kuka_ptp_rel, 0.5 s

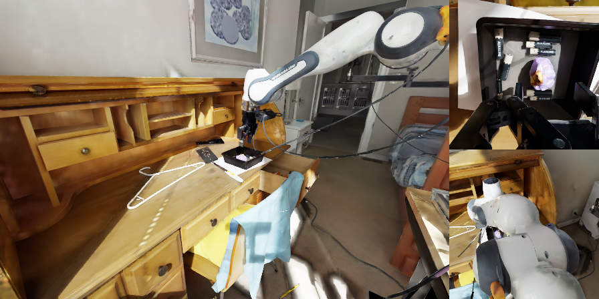R joints -17 55 9 -67 -9 129 1, 784 -150 110, 13 -2 -99, 12 99 0, 60. Camera 387 637 404, 52 -78 -35, -84 -55 -2

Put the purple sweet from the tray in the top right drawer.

PTP_REL {A1 0.14, A2 -0.08, A3 -0.22, A4 -0.07, A5 0.22, A6 0.09, A7 -0.08}
GRIP(60.3)
